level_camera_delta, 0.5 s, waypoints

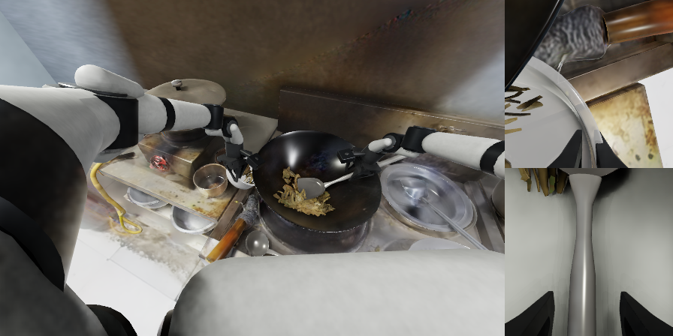R 347 540 463, -29 96 4, -12 -8 99, 40. L -68 498 419, -1 94 -34, -65 -27 -72, 7. Base. Camera 678, -2 73 68, 100 3 0

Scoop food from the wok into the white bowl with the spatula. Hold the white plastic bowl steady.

R508458492501500501501 L500500500500500500493 B500500500
